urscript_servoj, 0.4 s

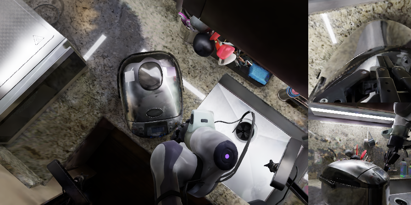R joints -3 11 -17 -127 34 149 -72, 576 -176 171, 31 15 -94, -43 90 0, 0. Camera 550 -68 1128, 14 -4 -99, -27 -96 0
servoj([-0.0509, 0.1939, -0.2934, -2.2167, 0.5913, 2.5933, -1.2642])
rq_move(255)

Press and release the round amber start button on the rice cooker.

servoj([-0.0744, -0.0276, -0.3463, -2.2798, 0.4034, 2.4619, -1.1638])
rq_move(123)
